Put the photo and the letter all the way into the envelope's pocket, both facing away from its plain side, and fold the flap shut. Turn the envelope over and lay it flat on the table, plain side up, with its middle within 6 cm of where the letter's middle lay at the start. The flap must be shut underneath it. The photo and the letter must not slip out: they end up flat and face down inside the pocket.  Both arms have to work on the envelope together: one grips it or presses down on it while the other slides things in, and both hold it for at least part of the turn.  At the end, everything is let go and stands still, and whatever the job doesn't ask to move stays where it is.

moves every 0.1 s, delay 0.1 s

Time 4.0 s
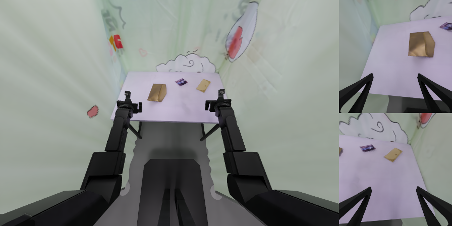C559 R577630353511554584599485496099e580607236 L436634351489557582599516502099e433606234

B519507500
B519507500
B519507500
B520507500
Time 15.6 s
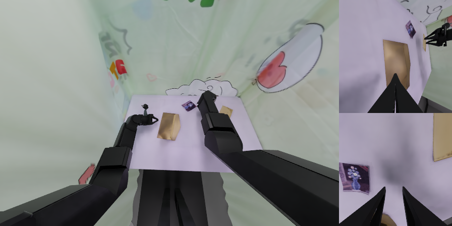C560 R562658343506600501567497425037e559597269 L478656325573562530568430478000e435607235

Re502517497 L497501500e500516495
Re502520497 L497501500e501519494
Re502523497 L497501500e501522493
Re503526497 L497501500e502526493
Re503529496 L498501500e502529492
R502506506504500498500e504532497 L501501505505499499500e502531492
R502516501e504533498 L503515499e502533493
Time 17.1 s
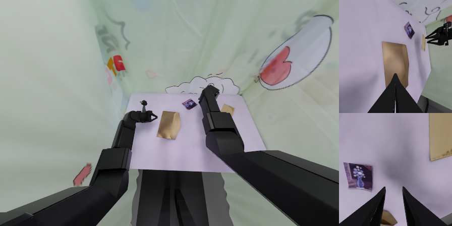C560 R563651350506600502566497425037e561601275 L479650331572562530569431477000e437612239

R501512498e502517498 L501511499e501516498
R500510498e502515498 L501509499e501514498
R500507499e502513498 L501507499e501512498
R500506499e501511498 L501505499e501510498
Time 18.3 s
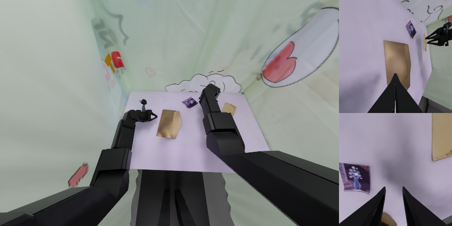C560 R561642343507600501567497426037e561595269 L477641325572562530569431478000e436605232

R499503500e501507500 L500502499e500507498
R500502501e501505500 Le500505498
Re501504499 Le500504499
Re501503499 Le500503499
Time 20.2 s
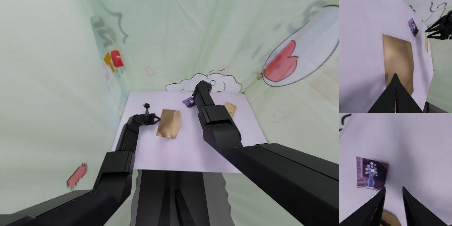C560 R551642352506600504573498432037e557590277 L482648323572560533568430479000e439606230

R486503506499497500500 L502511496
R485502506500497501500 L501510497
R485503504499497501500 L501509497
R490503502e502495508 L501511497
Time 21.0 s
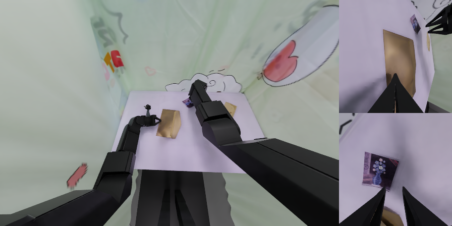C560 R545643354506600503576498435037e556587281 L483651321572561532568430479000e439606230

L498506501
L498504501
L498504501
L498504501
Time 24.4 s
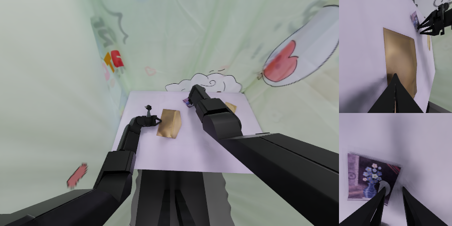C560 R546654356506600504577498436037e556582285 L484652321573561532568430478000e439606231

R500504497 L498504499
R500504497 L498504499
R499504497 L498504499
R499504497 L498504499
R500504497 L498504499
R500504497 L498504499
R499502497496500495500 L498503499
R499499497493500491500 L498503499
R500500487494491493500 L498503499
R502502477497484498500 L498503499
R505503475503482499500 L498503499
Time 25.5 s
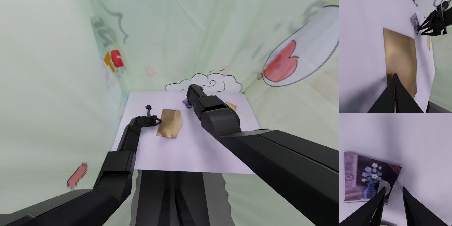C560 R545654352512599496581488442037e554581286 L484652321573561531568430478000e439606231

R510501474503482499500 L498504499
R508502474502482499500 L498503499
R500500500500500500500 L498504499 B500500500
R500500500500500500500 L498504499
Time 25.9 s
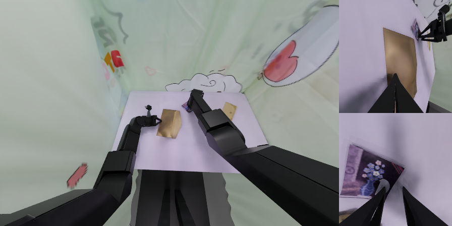C560 R545654345511599500591490460037e561591275 L484652321573561531568430478000e439606231

R499501507497498500500 L498503499
R500499510 L498503499
R501498510e498494509 L498503499
R502499506 L498503499
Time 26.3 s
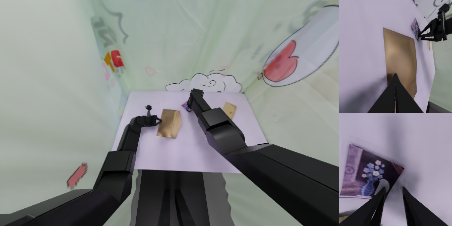C560 R545654347512599499591489460037e560590276 L484652321573561532568430478000e439606231

R500499503 L498503500
R500499503 L498502500
R501499499502497499500 L498503499
R503499494503494497500 L498503499
R503499489503492498500 L498502500
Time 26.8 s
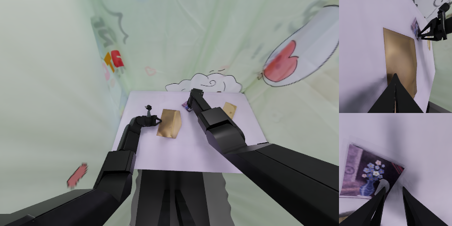C560 R545654347512599500592489462037e561590276 L484652321573561531568430478000e439606231

R504499487502490499500 L498502500
R506499487501490499500 L498502500
R505499486501490499500 L498502500
R505499485501489499500 L498502500
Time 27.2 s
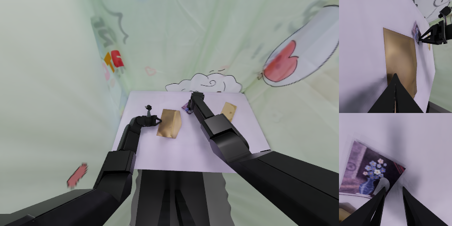C560 R545654341512599503596489474037e565594269 L484652321573561531568430478000e439606231

R505499484501489498500e522505486 L498502500
R504499484501490499500e522504487 L498502500
R504499485501489499500 L498502500
R500500484501489500500 L498502500
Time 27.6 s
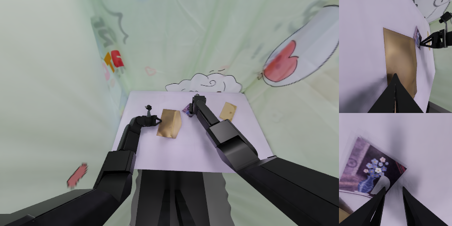C560 R547653336513599505598488487037e572596263 L484652321573561531568430478000e439606231

R498500483501488499500 L498502500
R497500482500488499500 L498502500
R497500481500488500500 L498502500
R496500481500488500500 L498502500
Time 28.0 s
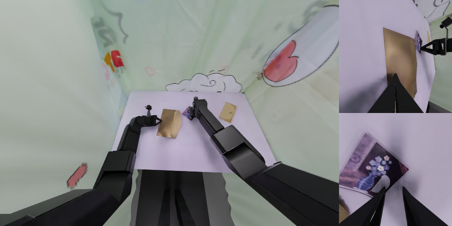C560 R546653330512599507599488502037e577598258 L484652321573561531568430478000e439606231

R496500481500487499500e520499491 L498502500
R495500482500487500500e521497494 L498502500
R497499484501487499500 L498502500
R497500488501492499500 L498502500
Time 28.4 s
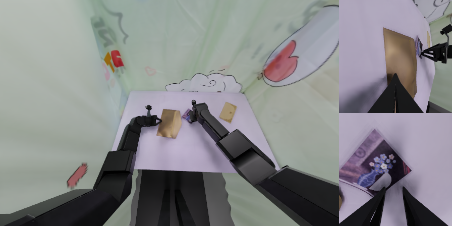C560 R545654323511599509598488517037e583597254 L484652321573561531568430478000e439606231

R495499490500495500500 L498502500
R494499491500496500500 L498502500
R494500490500495500500 L498502500
R496500493500496500500e509497503 L498502500
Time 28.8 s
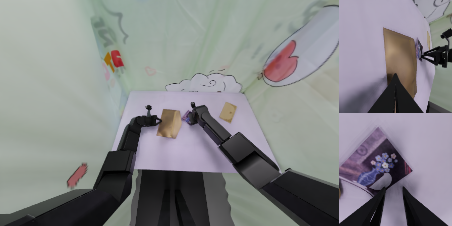C560 R544654320510599509597488522037e585597252 L484652321573561531568430478000e439606231

R496499494501497499500e509496505 L498502500
R496499494501495498500 L498502500
R494499493500495499500 L498502500
R495500494500496500500 L498502500
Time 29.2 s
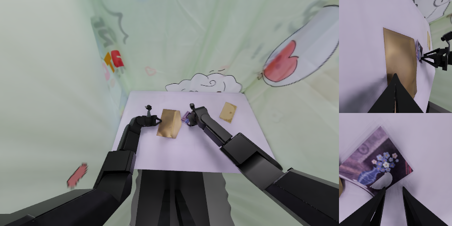C560 R543654318510599510596488525037e587596253 L484652321573561531568430478000e439606231

R496500495 L498502500
R498499497 L498502500
R498499497e505498503 L498502500
R498500497 L498502500
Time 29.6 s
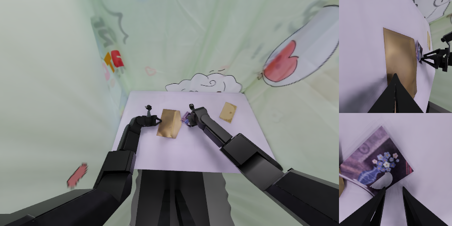C560 R542654317510599510596488526037e587596252 L484652321573561531568430478000e439606231

L498502500
L498502500
L498502500
L498502500
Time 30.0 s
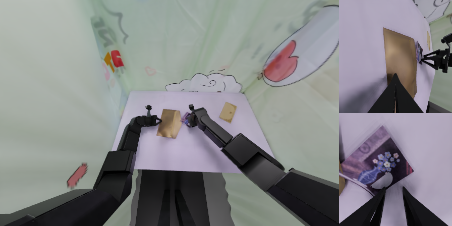C560 R542654316510599510595488527037e588596253 L484652321573561531568430478000e439606231

L498502500
L498502500
L498502500
L498502500
L498502500
R500494504 L498502500
R500488506 L498502500
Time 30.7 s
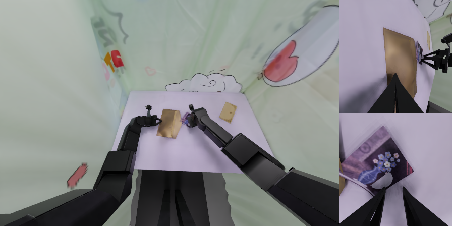C560 R542654316510599509595488528037e588596253 L484652321573561531568430478000e439606231

R500486509502508501500 L498502500
R499487510503515502500 L498502500
R496487511503517504500e492502506 L498503500
R492488510503518505500e491502508 L498502500
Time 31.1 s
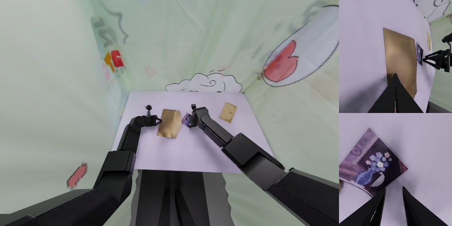C560 R544652315512599506598488514037e587596253 L484652321573561531568430478000e439606231

R494488511503517504500 L498502500
R491488512503517504500 L498503499
R492490510503518505500 L498503500
R495491510502518504500 L498502500
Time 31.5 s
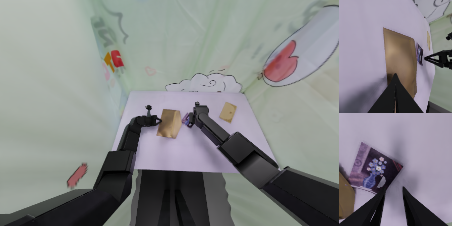C560 R543649317509600504599492489037e584597254 L484652321573561531568430478000e439606231

R498494508502519503500e493500509 L498502500
R496496508502518504500e493499510 L498502500
R498494510502508501500 L498502500
R498496508502503501500 L498502500
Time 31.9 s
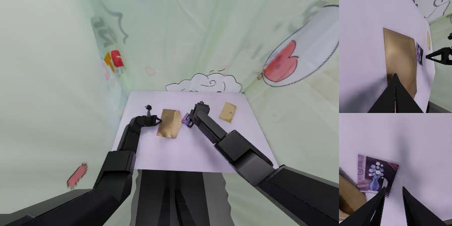C560 R543648317506600503594496465037e581597256 L484652321573561531568430478000e439606231

R497497506 L498502500
R496497506 L498502500
R497497506 L498502500
R497497505 L498502500
R498497505 L498502500
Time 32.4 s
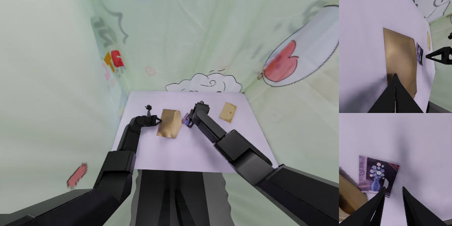C560 R542648318505600503593496464037e581597256 L484652321573561531568430478000e439606231

R500497504 L498502500
R500498504 L498502500
R500499502 L498502500
L498502500
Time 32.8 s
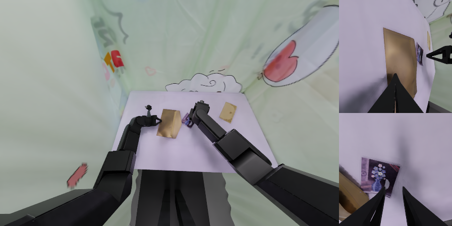C560 R542647319505600504593497463037e580597256 L484652321573561531568430478000e439606231

L498502500
L498502500
R500508497 L498502500
R500514494 L498502500
R499516490 L498502500
R500518487496500500500e504500499 L498502500
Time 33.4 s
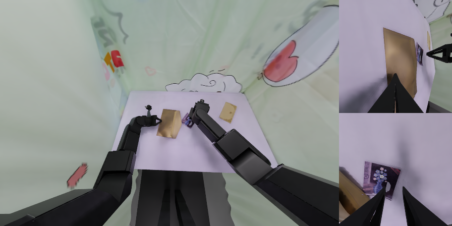C560 R542647321506600508593498463037e580597256 L484652321573561531568430478000e439606231

R500518487496500500500e507498502 L498502500
R504514493498499498500 L498502500
R507512497 L498502501
R505511498 L498502501
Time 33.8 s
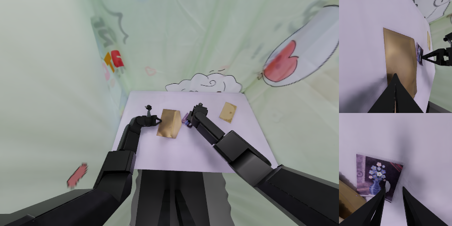C560 R541652317504600505593498462037e580598256 L484652321573561531568430478000e439606231

R503511496e505498504 L498502500
R503510496e507497505 L498503499
R505507498500498497500 L498503500
R506507496 L498502500
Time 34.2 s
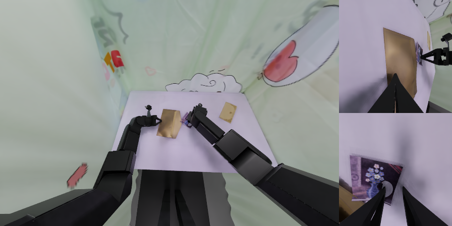C560 R540654318504600506593499462037e580597257 L484652321573561531568430478000e439606231

R505507495 L498502499
R505507495 L498503499
R505507495 L498502500
R505506496 L498502501
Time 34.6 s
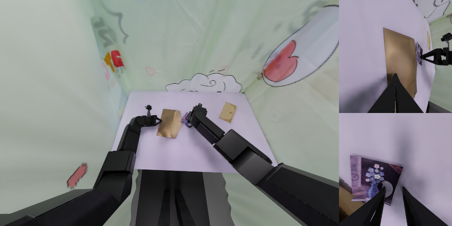C560 R540654318504600506593498463037e581597257 L484652321573561531568430478000e439606231

R505505497 L498502501
R505504498 L498502500
R505504498 L498503499
R504504498 L498502500
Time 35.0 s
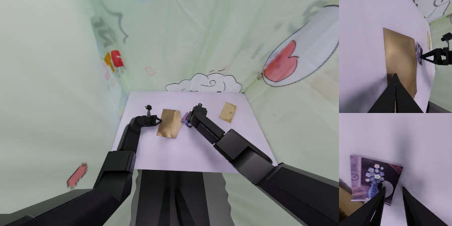C560 R541654318505600506593498463037e581596258 L484652321573561531568430478000e439606231

R503504497 L498502500
R502504497 L498502500
R502504497 L498502500
R502504497 L498502500
R502504497 L498502500
R502504497 L498502500
R502504497 L498502500
R502504497 L498502500
R502504497 L498502500
R502504498 L498502500
R502503497497500497500 L498502500
R502501497496500493500 L498503500
R500502497497494494500 L498503500
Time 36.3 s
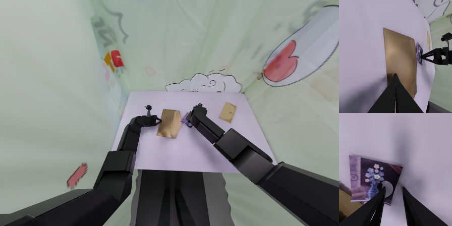C560 R542654318508600504593494463037e581596259 L484652321573561531568430478000e439606231

R497502496499488498500 L498503500
R496502494499486499500e514492509 L498503500
R495502491499485499500e515490510 L498503500
R494502491499483498500 L498503500
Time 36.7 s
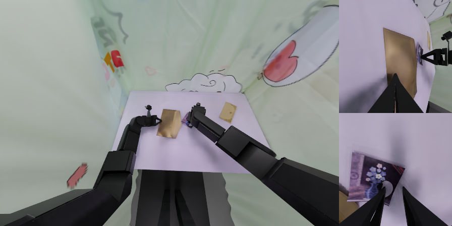C560 R542654318512599505596489476037e584593263 L484652321573561531568430478000e439606231

R490502489499485499500 L498504499
R487503486498487500500 L498504499
R483503484498487501500e504497505 L498504499
R480503482498487502500e503496506 L498503500
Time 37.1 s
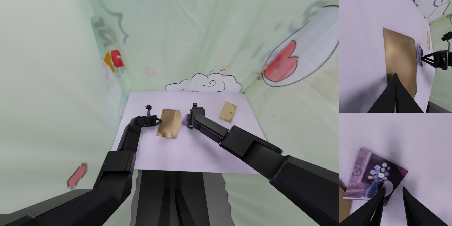C560 R542653317514599508599486494037e588590265 L484652321573561531568430478000e439606231

R479503482498487501500 L498503499
R476503484498492502500 L498503499
R475503486498495502500 L498503500
R475503487498497502500e488501508 L498503500
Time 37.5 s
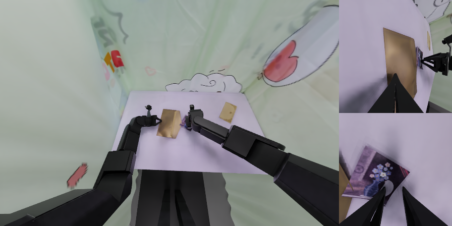C560 R539653314515598509599485504037e589588267 L484652321573561531568430478000e439606231

R472503488498497503500e486500510 L498503500
R475503489498495502500 L498503499
R476503490498497503500 L498503500
R478503492498498502500 L498503500
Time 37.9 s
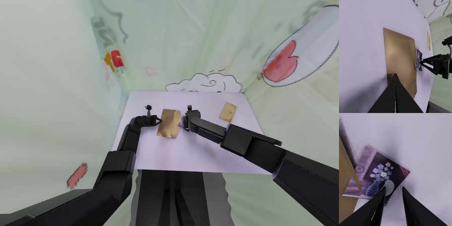C560 R535653313515599509599485505036e587587270 L484652321573561531568430478000e439606231

R478503492498498502500e488500509 L498503500
R479503493498497502500e489498511 L498504499
R481502494498496501500 L498504499
R481503494499498502500 L498504499
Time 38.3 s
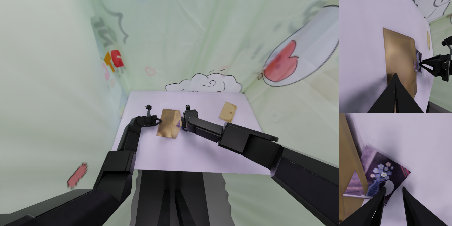C560 R532653313514599508599485505036e585586273 L484652321573561531568430478000e439606231

R483503495499498502500 L498503499
R486503493498498502500e493502503 L498503499
R487502493498498502500 L498503500
R488502493499497501500 L498503501
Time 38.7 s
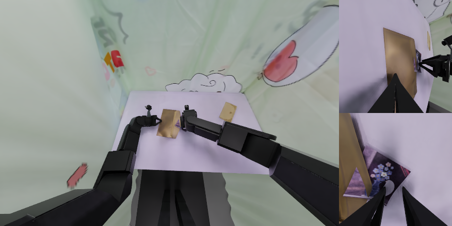C560 R531653313514599508599486504036e583586274 L484652321573561531568430478000e439606231

R488503493499498502500 L498503500
R488503493499498502500 L498504499
R488503493499498502500 L498504499
R488503493499498502500 L498503499
R488503493499498502500 L498504499
R488503493499498502500 L498503500
R488503493499498502500 L498503500
R488503493499498502500 L498503500
R488503493499498502500 L498503499
R485503491499495502500 L498504499
R482503489499492502500 L498503500
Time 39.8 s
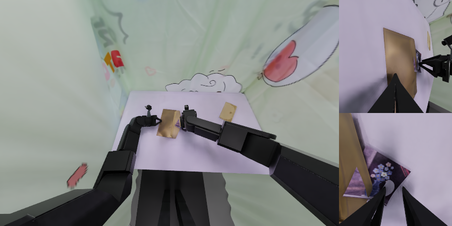C560 R530653314514599508599485505036e583585275 L484652322573561531568430478000e439606231

R480503487498490502500 L498503500
R479502485498489502500e494499507 L498503499
R478502484498489502500e493498508 L498503499
R478502483498488502500 L498503500
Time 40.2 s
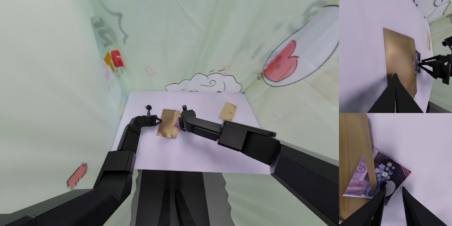C560 R528653314514598511598485513036e583584277 L484652322573561531568430478000e439606231

R484498485497493505500 L498503500
R490494486496497507500 L498503500
R493491491497503509500 L498503500
R495488497498507511500e513501493 L498503500
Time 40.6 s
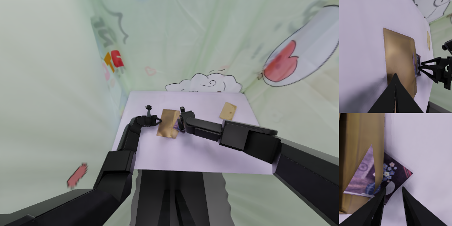C560 R527653310510599508597488519036e584583277 L484652322573561531568430478000e439606231

R492486504500508513500e512501493 L498504499
R492483509501508513500 L498504499
R492487508501510515507 L498503499
R493491508502511517507 L498503499
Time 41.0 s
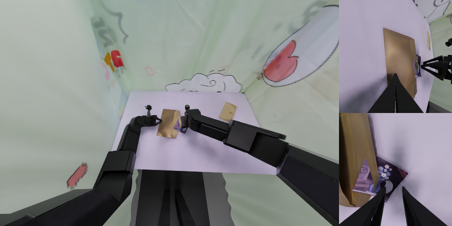C560 R528651312498600506600502506037e590584273 L484652322573561531568430478000e439606231

R495493507502510516509 L498503500
R496492509502509514506 L498503500
R494490509502507512500 L498503500
R494491509503506510507 L498503500
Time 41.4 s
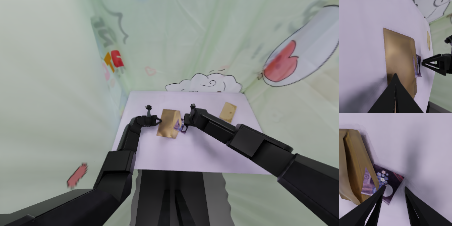C560 R530651315482598508598519491047e593587265 L484652322573561531568430478000e439606231

R494492507503505509507 L498503500
R494493506502505509500 L498503500
R495493507502505510500 L498504499
R494493506502504507500 L498504499
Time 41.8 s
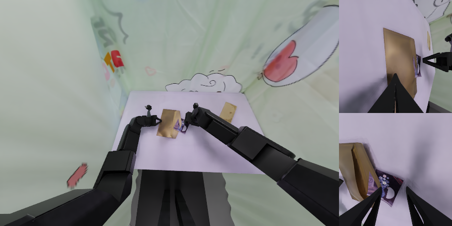C560 R530650317473595512594529484053e594589261 L484652322573561531568430478000e439606231

R495494503501502504500 L498503499
R492494502 L498503499
R492494502 L498503500
R492494501 L498503500
